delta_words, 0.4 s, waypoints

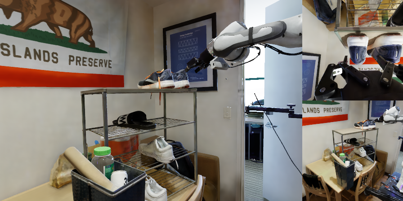R 234 -121 1016, -53 51 68, -79 0 -61, 88. Camera 606, 0 4 100, 100 2 0

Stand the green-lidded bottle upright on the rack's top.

R left 78 down 59 near 164 tipnear 2 ccw 12 tipright 2 open 1
